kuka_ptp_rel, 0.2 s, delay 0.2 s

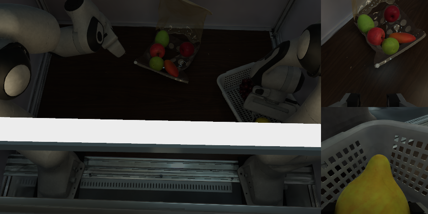R joints 9 7 -18 -162 9 124 -125, 189 -419 69, -68 20 -71, 41 90 -13, 65. L joints -31 -8 7 -149 -27 158 100, 445 207 236, 22 -30 -93, -81 -59 0, 27. Camera -298 19 1150, 45 -1 -89, 3 -100 2

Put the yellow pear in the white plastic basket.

R: PTP_REL {A1 -0.07, A2 -0.06, A3 -0.04, A4 0.02, A5 -0.20, A6 -0.18, A7 -0.04}
R: GRIP(60.3)
L: GRIP(27.6)
